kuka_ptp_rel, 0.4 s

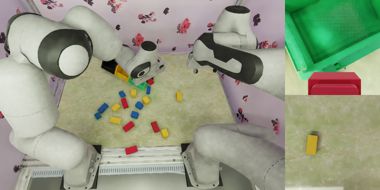R joints 0 -38 1 -158 -1 119 44, 327 -305 316, -2 -3 -100, 4 -100 3, 78. L joints -22 21 -18 -130 16 155 -37, 420 -52 123, 8 -5 -100, 50 -86 8, 31. Camera -115 1 851, 51 -1 -86, -2 -100 0

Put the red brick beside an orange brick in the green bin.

L: PTP_REL {A1 0.87, A2 3.54, A3 3.35, A4 5.51, A5 -2.35, A6 0.38, A7 -4.58}
L: GRIP(12.4)
